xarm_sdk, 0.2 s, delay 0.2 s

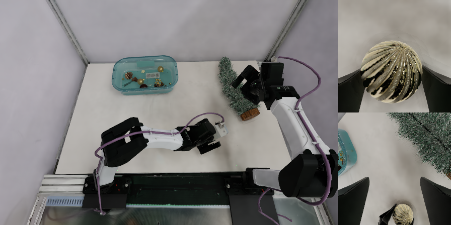R 366 -278 217, 75 5 -66, -37 -79 -48, 84. L 220 -134 29, 45 -55 -71, -88 -41 -24, 83. Camera -125 11 855, 51 3 -86, 1 -100 -3
right.set_servo_cartesian([366.4, -277.5, 216.9, -143.9, -35.0, -47.9])
right.set_gripper_position(850)
left.set_servo_cartesian([219.8, -133.8, 28.9, -161.2, -41.8, -77.9])
left.set_gripper_position(839)

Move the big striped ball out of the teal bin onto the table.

right.set_servo_cartesian([366.5, -277.5, 217.1, -143.9, -35.0, -47.9])
left.set_servo_cartesian([213.5, -126.7, 68.4, -161.0, -44.3, -77.9])
left.set_gripper_position(850)
